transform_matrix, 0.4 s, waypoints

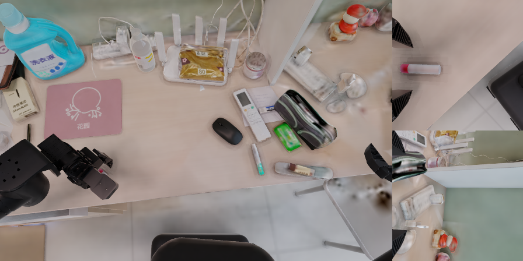R 368 -451 214, 91 33 -26, 34 -94 -1, 94. L 295 314 46, 0 0 -100, -79 62 0, 60. Camera 167 11 849, 32 1 -95, 1 -100 -1
right matrix: 0.247 0.344 0.906 0.368 0.082 -0.939 0.334 -0.451 0.965 -0.009 -0.260 0.214; gripper: 0.094
left matrix: -0.615 -0.788 -0.003 0.295 -0.788 0.615 -0.001 0.314 0.002 0.002 -1.000 0.046; gripper: 0.060

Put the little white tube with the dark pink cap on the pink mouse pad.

left matrix: -0.624 -0.782 0.003 0.288 -0.782 0.624 -0.003 0.305 0.000 -0.004 -1.000 0.032; gripper: 0.032
